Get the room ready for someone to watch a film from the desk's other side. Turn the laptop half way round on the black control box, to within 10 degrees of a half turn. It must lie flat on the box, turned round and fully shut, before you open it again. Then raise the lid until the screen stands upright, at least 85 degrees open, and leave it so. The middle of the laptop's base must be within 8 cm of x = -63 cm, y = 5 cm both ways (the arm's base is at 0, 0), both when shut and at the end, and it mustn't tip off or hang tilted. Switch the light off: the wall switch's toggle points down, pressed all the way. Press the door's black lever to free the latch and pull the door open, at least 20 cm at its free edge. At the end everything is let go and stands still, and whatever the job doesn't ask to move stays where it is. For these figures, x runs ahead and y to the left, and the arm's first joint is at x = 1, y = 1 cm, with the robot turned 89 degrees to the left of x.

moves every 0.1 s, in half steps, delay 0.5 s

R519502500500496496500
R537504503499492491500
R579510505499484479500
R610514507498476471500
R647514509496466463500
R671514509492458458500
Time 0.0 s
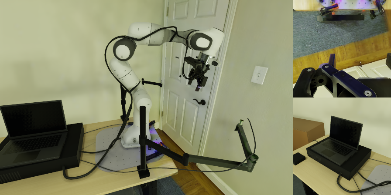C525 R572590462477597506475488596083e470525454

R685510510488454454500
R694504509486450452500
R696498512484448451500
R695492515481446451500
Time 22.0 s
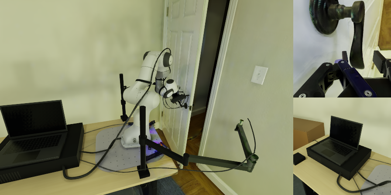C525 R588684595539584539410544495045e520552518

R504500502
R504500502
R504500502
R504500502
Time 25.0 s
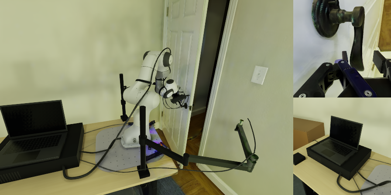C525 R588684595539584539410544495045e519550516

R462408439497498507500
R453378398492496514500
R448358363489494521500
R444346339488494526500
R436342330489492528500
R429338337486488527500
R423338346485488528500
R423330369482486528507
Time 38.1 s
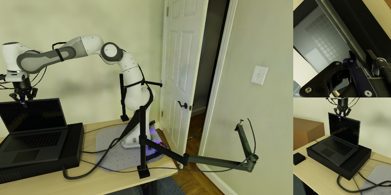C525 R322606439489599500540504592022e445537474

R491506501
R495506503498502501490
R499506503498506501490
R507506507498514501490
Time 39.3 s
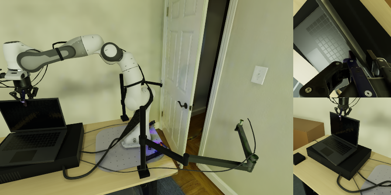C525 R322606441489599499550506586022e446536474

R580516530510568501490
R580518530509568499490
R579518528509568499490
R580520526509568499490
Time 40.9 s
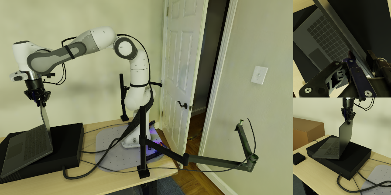C525 R347605433493600506599508489023e468525460

R561526488510570486490
R554526485510568486490
R547524485509568485490
R539524483509568485490
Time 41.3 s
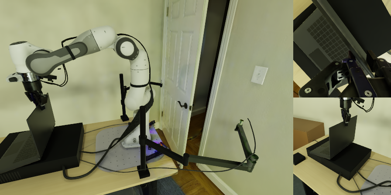C525 R350605426494600506592508461024e468525458

R531524481509568485490
R526526481509566485490
R522526479508566486490
R519526481508566486490
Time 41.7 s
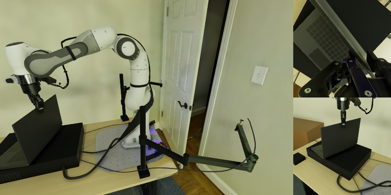C525 R354606419496600507575507435024e467525458

R518524479507566484490
R516524481508566483490e438528518
R516524481507566481490
R512524481507566481490
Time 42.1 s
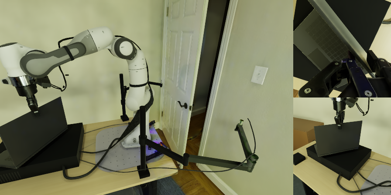C525 R354606413499600506556506417025e463527459

R512524481506566482490
R508524483507564484490
R508522483507564484490
R510522486507560484490
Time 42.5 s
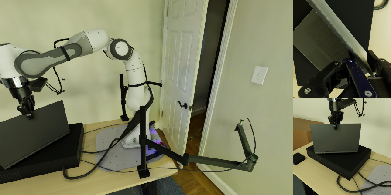C525 R351606407501600505525504403025e456530461

R513520487507556484490
R515520490507548484490
R517520494508544486490
R521520496509536485490
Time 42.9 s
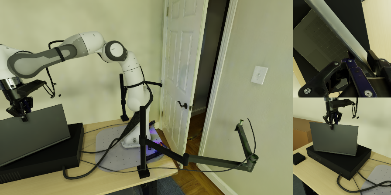C525 R347607404504600502496502400026e449533461

R525520499509532485490e474520507
R529518498509526485490e476518510
R532518499508520486490
R535518504508514486490
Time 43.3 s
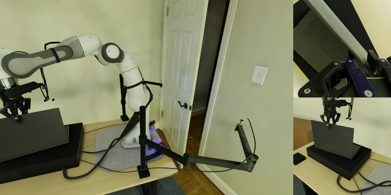C525 R343607402505600499473500404026e444536461

R539518506508510486490
R539516506508508486490
R542518507508508486490
R542518507508508486490
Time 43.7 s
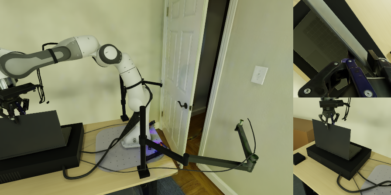C525 R341608401505600499463501407026e442538461

R540518508508506486490
R536516508506504487490
R531512509505502490490
R530512510505502490490
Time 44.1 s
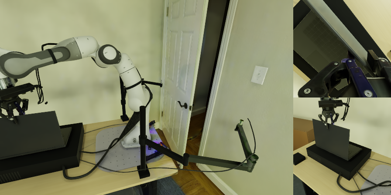C525 R340608400506600498460501408026e440539461

R530512510505502490490
R530520510505502490490
R530528510505502490490
R530542510505502490490
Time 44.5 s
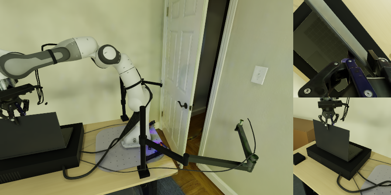C525 R342609400507600499459502409026e440540462

R530556510505502490490
R530566510504502491490
R530570510505502492490
R530564510505502492490
R529556513506502494490
R529544513506502494490
R529542513506502494490e503498512
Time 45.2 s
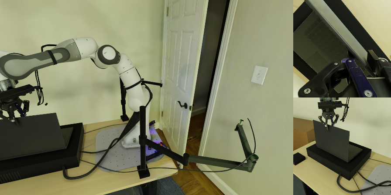C525 R342611400509600499459503409026e439540462

R529542513506502494490
R529542513506502494490
R529542513506502494490
R529542513506502494490
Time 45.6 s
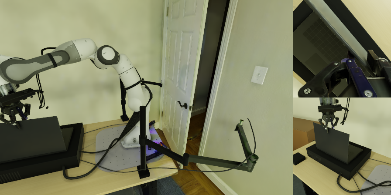C525 R342615400509600499458503409026e438541463

R528542511506500494490
R528542511506500494490
R528542511506500494540
R525540510506500494540
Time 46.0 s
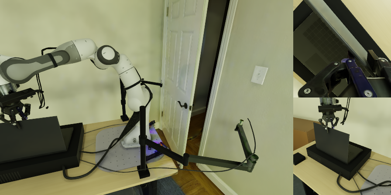C525 R342615400509600498458502409026e438541463

R525538510506500494540
R521538508506494494540
R519538507506492494540
R516536507504490495533
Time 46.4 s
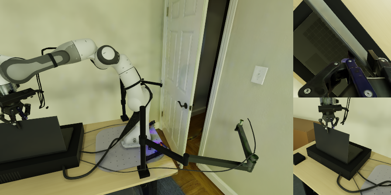C525 R342615400509600498458502409026e438541463

R512534504505488497524
R509534504505488497516
R511534503505488497508
R512536504504488495500
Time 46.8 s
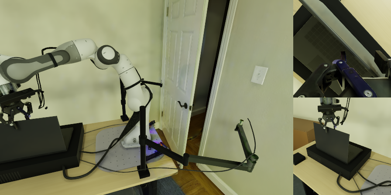C525 R343614400510599499453504412059e438541464

R514538503504488495500
R513540501504488495500
R513542501504488495500
R510540501505488497500
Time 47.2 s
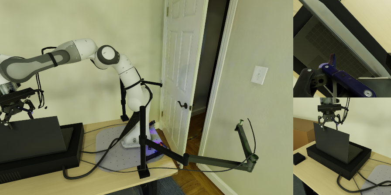C525 R342614400510600499453503412083e438541464

R507532503503488498500
R502520503502492499500
R498508504
R495500503
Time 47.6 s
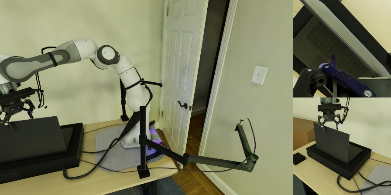C525 R343614400511599499454504412083e438541464

R496498500
R497496499
R497496499
hold
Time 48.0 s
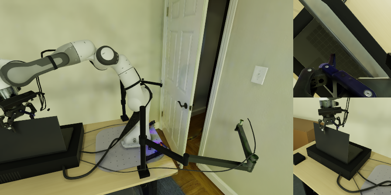C525 R345619400513599501458507410083e437542464

hold
hold
hold
hold
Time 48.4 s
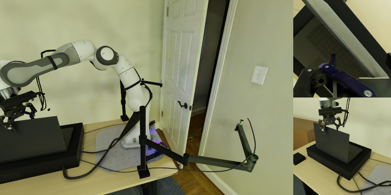C525 R344619401513599501458506409083e437542464

hold
hold
hold
hold
hold
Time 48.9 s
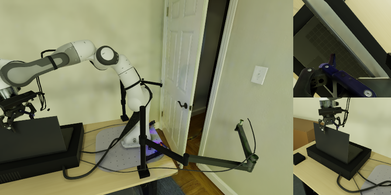C525 R344618401512599501458506409083e437542463

hold
R496500512499498503500
R490502522499494506500
R481504552499488513500
R472504579497482518500
R467512613497474518500
R466518634498466515500
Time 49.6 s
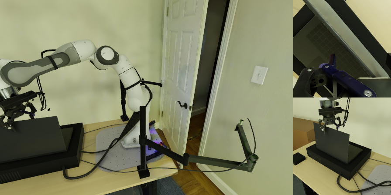C525 R344618401512599501458506409083e438541464

R467532648499460510500
R468544652500454504500
R471560646501452502500
R471572636502450499500
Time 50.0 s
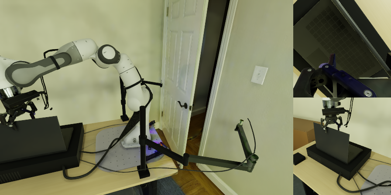C525 R340619407505600500463502407083e440540466

R471592620502450499500
R468610607499450498500
R470622587497452499500
R472630572497454499500
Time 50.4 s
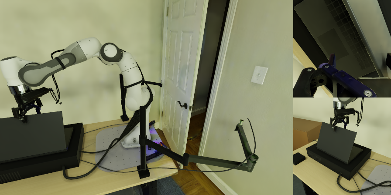C525 R333625432500600500485500401083e443538474

R476622548496464500500
R480612532496472500500
R483592515496482500500
R484578505496490500500
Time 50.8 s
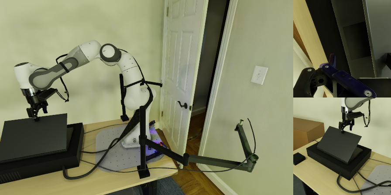C525 R330639450500600502509502400083e441542482

R486562500497494499500
R485552495
R486544492
R485538491
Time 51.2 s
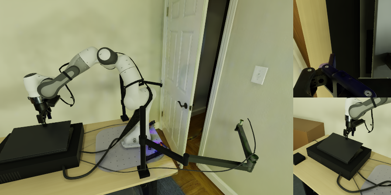C525 R328654458500600502523502403083e437547487

R485536491
R485534491
R485528491
R486526490
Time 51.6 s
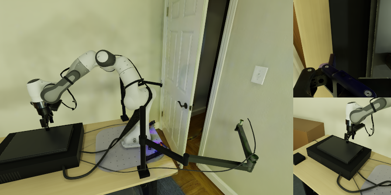C525 R328664460501600501526501403083e434552490

R486526490
R486528490
R486528490
R486528490
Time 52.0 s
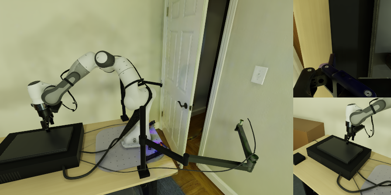C525 R328666460501600501526501404083e433553490

R486528490
R486528490
R491512494
R497496499
R500484493482500497500
R503474486467500492500
R505468474445500487500
R504468465432500481500
R498472454423500479500
R487472449419500480500
R483474447422498480500
R480474449423498482500
R479476454434500485500
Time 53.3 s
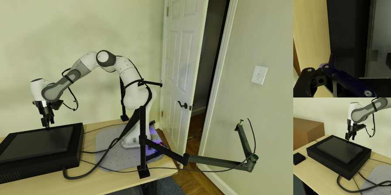C525 R330662459505599485526484405083e435554496

R480474461440500488500
R481484469454500491500
R484492475465500493500
R485492483476500496500
